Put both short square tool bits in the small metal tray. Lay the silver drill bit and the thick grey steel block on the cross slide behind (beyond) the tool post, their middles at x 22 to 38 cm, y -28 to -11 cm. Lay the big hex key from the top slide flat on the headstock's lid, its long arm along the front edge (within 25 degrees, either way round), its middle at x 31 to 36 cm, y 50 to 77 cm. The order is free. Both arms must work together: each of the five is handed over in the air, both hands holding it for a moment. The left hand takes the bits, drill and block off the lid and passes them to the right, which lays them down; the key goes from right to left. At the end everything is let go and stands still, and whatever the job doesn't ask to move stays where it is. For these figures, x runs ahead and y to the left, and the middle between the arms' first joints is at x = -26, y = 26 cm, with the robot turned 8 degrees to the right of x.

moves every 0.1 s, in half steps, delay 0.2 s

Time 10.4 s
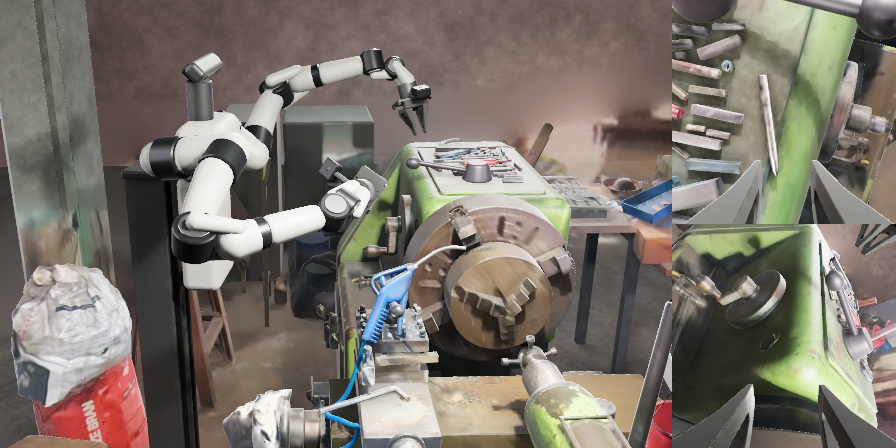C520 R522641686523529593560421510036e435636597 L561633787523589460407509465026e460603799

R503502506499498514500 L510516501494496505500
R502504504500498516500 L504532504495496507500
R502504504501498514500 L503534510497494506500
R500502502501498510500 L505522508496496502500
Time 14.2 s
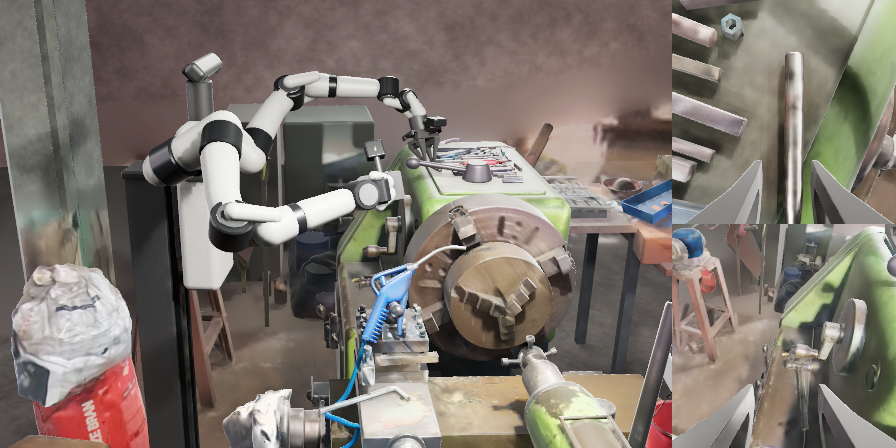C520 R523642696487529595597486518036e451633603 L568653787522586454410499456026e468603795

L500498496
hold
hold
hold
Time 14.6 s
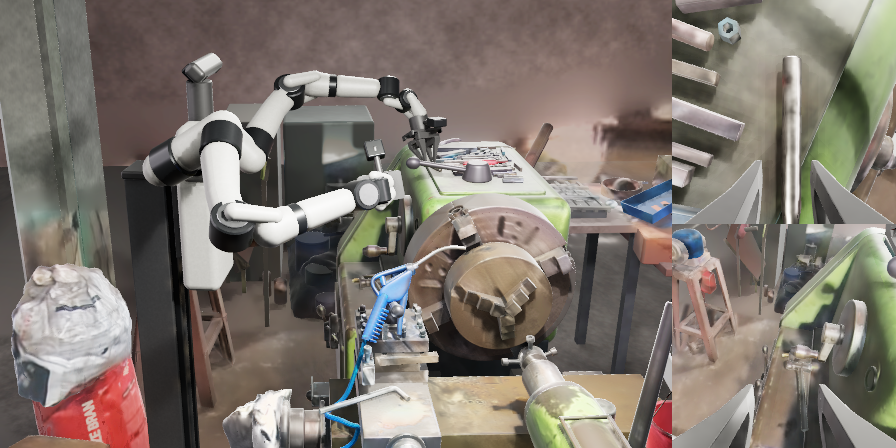C520 R523642696487528595597486518036e451633603 L568653786521586454410499456026e468602795

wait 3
L500500500500500500474
L500500500500500500474
L500500500500500500488
L500500500500500500491
L500500500500500500491
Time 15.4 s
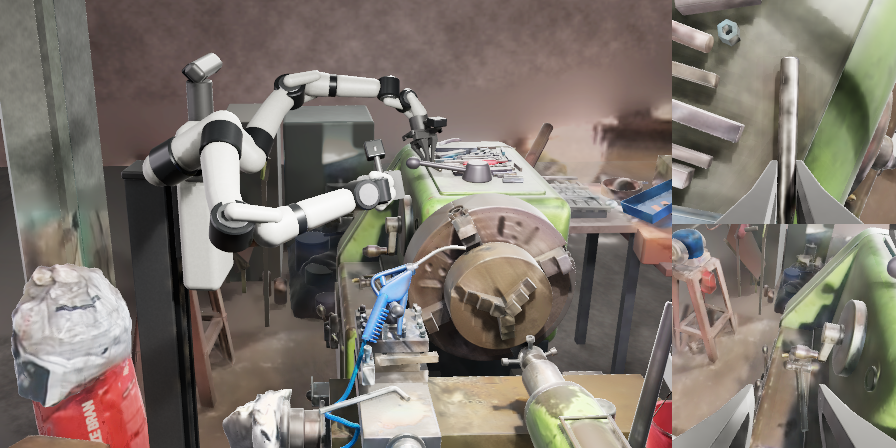C520 R523642696487528595597486518036e451633604 L568653786521586454410499456010e468602795

L500500500500500500491
R499500506500496516500 L502472498496502498491
R499500514501494532500 L504442498492502497491
R501496512502496522500 L506416499489502495491
R501492506 L508408499491502493491
R500496502 L506422497491502495491
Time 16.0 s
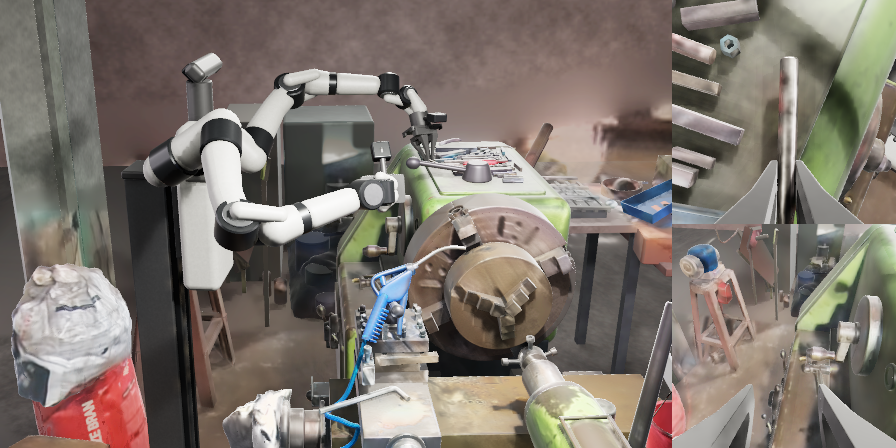C520 R523643698480526594598500521036e453633605 L569646786522584450410498457010e468601794

L484434484483502492491
L465442472477504490491
L461450476477502490491
L456468481477502490491
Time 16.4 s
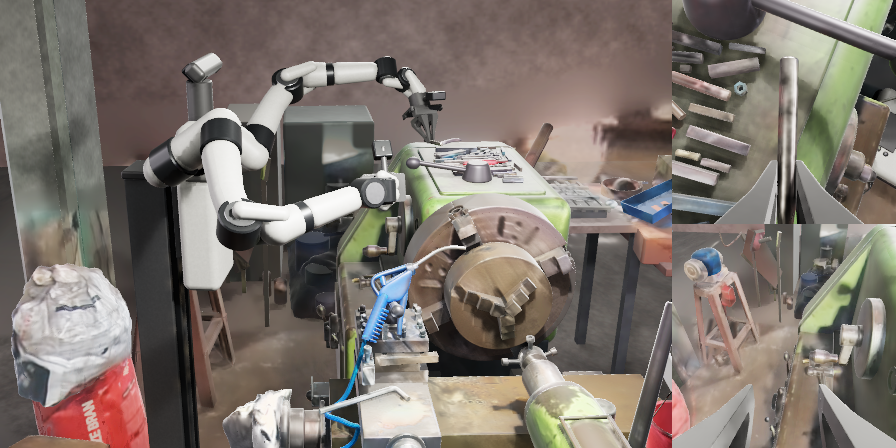C520 R523642698480526594598500521036e454632605 L566633781523577440408497461010e464600796

L445480470475504489491
L449486475477502490491
L455494473477500490491
L456498462475500489491
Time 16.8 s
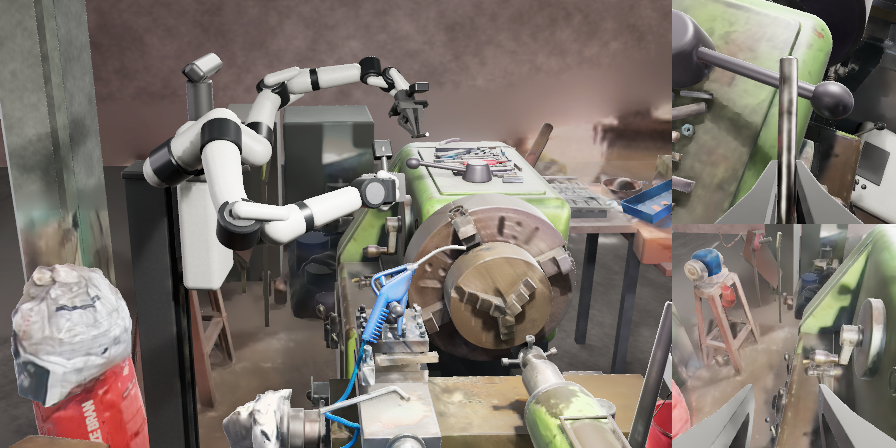C520 R523642698480526594598500521036e454632605 L555630774523565428406495465009e454607804

L457506458475502491491
L462518460475500493491
L463524456477500492491
L461522450475502493491
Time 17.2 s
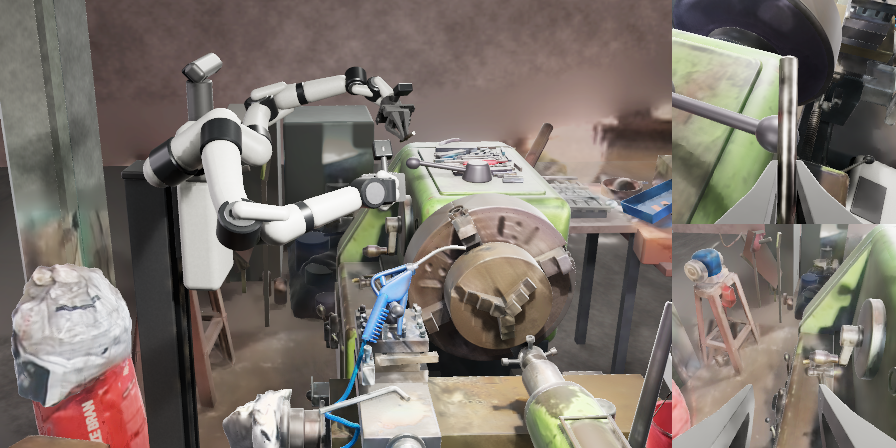C520 R523642698480526594598500521036e454632605 L546630764525551418405496468009e445619807

L477512474485500494491
L481514474485498494491
L478514460481500490491
L464526445479504492491
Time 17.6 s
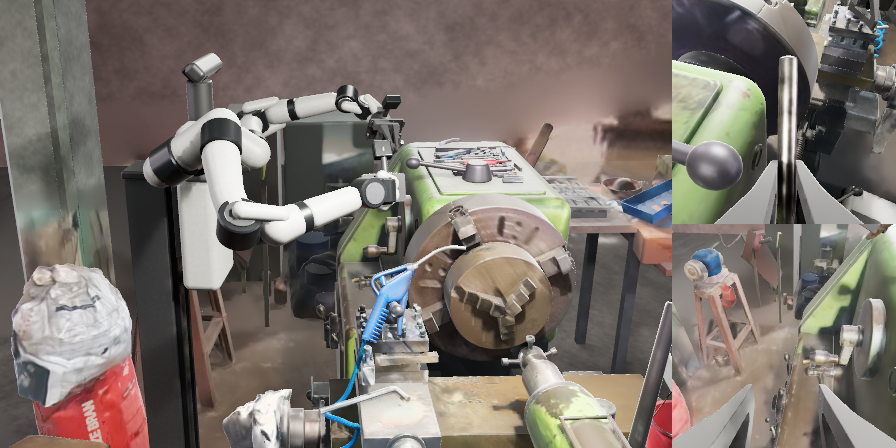C520 R523642698480526594598500521036e454632605 L541634756526539412405496470009e439628808

L481520474488498497491
L483520474486498497491
L480522460481500494491
L468534445479504494491
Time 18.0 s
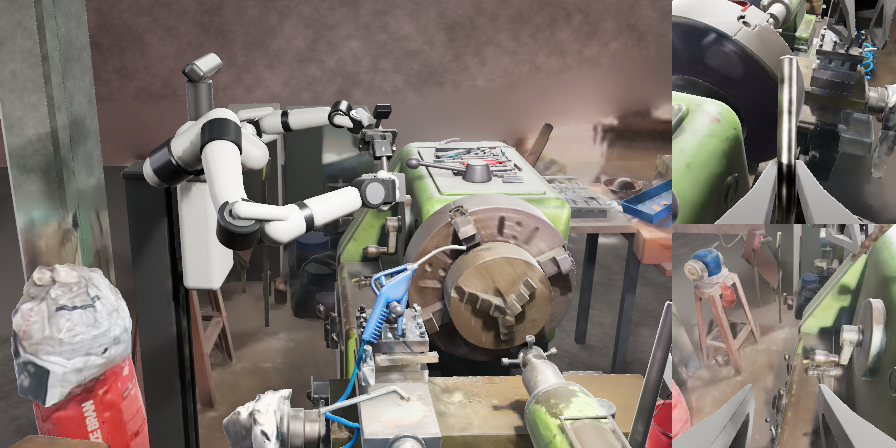C520 R523642698480526594598500521036e454632605 L536638746526528407404497472009e434634808

L483524472488500497491e483532494
L485518471485498496491e485532494
L484510461483498490491
L472522447481502490491
